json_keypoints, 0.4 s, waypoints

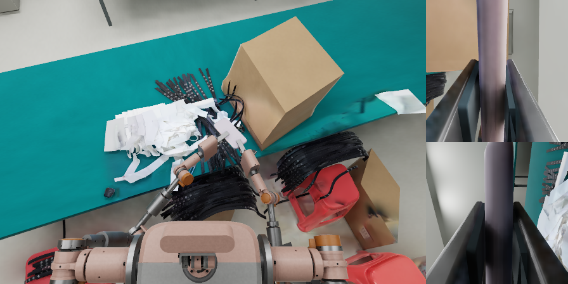R 540 -170 318, 93 36 -1, -1 -1 -100, 12. L 586 -108 317, 65 -76 1, 1 1 100, 12. Camera -37 -23 1419, 47 -2 -88, -1 -100 2
{"right": {"points": [428.1, -213.2, 319.3, 540.1, -169.6, 334.3, 539.8, -170.0, 301.9]}, "left": {"points": [508.1, -16.7, 316.3, 585.7, -108.2, 333.2, 585.5, -108.6, 300.7]}}

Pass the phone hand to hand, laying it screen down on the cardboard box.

{"right": {"points": [428.3, -213.1, 317.7, 540.2, -169.4, 326.0, 540.0, -169.6, 306.0]}, "left": {"points": [507.0, -16.1, 316.4, 584.4, -107.5, 350.2, 584.5, -108.0, 284.2]}}
